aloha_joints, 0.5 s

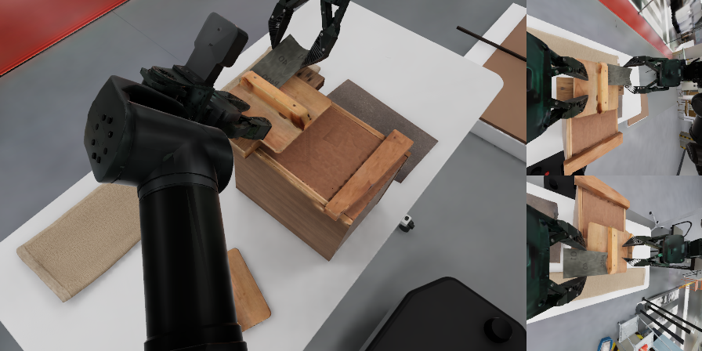R joints -75 -29 60 -72 -13 33 75, 591 -60 253, 4 59 -80, 100 1 5, 64. L joints -72 43 -65 -84 30 28 -65, 549 74 244, 4 -71 -70, -100 0 -5, 39. Camera 234 389 780, 36 -38 -85, -73 -68 0
[-1.262, 0.743, -1.140, -1.472, 0.529, 0.487, -1.136, 0.41, -1.308, -0.505, 1.050, -1.255, -0.232, 0.578, 1.314, 0.67]

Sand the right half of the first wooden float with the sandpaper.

[-1.261, 0.744, -1.141, -1.472, 0.528, 0.484, -1.133, 0.40, -1.288, -0.563, 1.058, -1.429, -0.235, 0.700, 1.288, 0.56]
